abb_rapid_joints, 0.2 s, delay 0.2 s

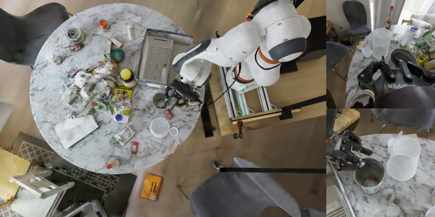R joints 7 -4 -4 -162 131 141 12, 425 99 116, 62 51 -59, 68 -73 8, 40. Camera 493 285 1356, -3 -14 -99, -98 19 0
MoveAbsJ [7.1,-3.6,-3.9,-162.3,131.0,141.4,12.3], vmax, fine, tool0;
g_MoveTo 39.7;

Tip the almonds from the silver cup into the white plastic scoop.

MoveAbsJ [6.7,-1.9,-4.3,-161.0,131.5,139.6,10.0], vmax, fine, tool0;
g_MoveTo 39.5;
